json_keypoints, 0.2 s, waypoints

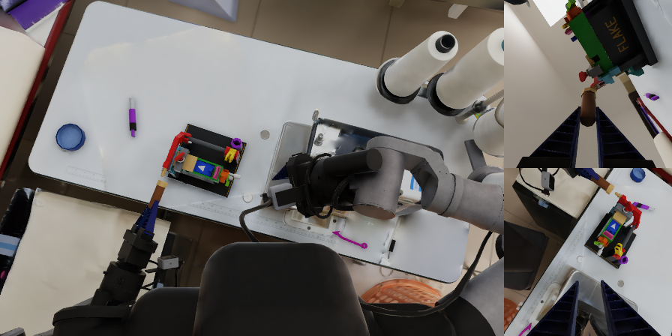R 275 -56 240, 2 58 -81, 94 27 22, 31. L 248 230 128, 92 -39 -1, 20 51 -84, 22. Camera 145 -1 1159, 18 0 -98, 0 -100 0
{"right": {"points": [271.9, -125.9, 337.1, 250.6, -63.0, 234.0, 298.6, -49.2, 245.2]}, "left": {"points": [137.6, 276.8, 129.5, 252.4, 240.8, 110.7, 243.8, 219.5, 145.8]}}

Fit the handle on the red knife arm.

{"right": {"points": [272.0, -125.9, 337.1, 250.4, -63.0, 234.0, 298.7, -49.2, 245.2]}, "left": {"points": [139.4, 278.3, 128.6, 252.2, 237.6, 118.5, 248.5, 227.8, 135.5]}}
